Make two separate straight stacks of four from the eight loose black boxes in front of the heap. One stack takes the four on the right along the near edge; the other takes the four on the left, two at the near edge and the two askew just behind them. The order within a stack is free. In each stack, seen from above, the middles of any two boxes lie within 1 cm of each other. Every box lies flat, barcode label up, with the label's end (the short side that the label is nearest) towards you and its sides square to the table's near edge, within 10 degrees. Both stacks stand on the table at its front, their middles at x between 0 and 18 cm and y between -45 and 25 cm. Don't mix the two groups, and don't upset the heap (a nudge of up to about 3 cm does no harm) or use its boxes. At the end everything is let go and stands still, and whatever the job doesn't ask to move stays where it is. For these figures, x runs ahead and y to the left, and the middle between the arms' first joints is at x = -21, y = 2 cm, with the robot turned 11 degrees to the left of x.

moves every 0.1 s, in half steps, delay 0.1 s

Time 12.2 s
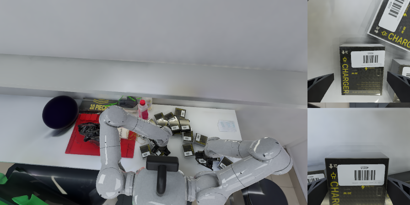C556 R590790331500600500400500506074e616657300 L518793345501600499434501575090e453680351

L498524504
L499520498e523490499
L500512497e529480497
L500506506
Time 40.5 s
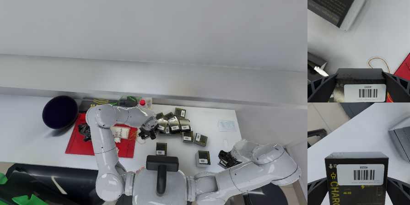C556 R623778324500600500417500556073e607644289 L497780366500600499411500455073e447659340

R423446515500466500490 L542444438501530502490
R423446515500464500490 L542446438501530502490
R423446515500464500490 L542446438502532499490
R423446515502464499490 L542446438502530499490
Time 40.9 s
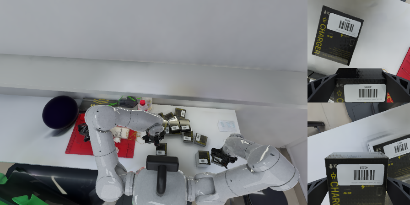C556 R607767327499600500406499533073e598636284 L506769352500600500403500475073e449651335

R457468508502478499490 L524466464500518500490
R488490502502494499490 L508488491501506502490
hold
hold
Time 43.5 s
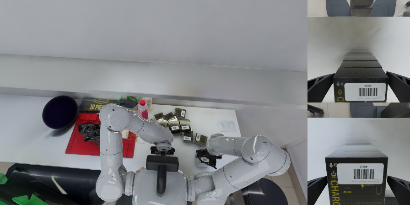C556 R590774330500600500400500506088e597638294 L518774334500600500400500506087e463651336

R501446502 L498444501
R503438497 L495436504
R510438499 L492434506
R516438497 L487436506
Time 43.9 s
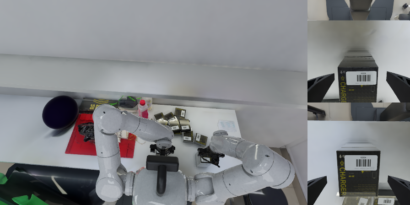C556 R590763329500600499400500505089e593634284 L517764334500600500400500506088e457646332

R514464501 L491462505
R508488506 L498488504
hold
hold
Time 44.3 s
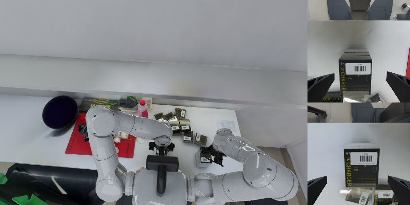C556 R592757329500600500400500506089e591632277 L516757335500600501400500506088e452643328

hold
hold
hold
hold
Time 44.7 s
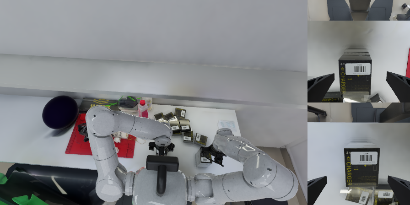C556 R592757329500600500400500506089e591632277 L516757334500600500400500506088e452643328

hold
hold
hold
hold
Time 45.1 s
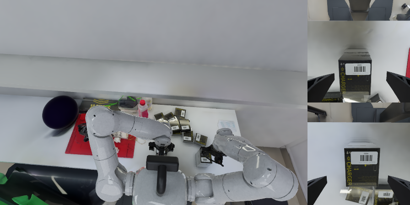C556 R592757329500600500400500506089e591632277 L516757334500600500400500506088e452643328

hold
hold
hold
hold
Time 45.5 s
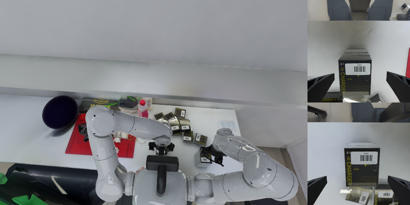C556 R592757329500600500400500506089e591632277 L516757334500600500400500506088e452643328

done
